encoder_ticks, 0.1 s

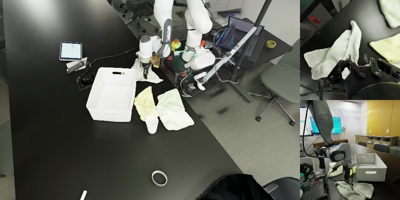R joints -1 19 2 -151 -7 171 40, 418 15 68, 0 0 -100, 54 84 0, 57. Camera 837 979 1139, -25 -54 -80, -90 43 -1
2031,2267,2070,335,1964,3988,2504,57

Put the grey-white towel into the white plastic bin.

2060,2349,2044,369,1958,4031,2528,56
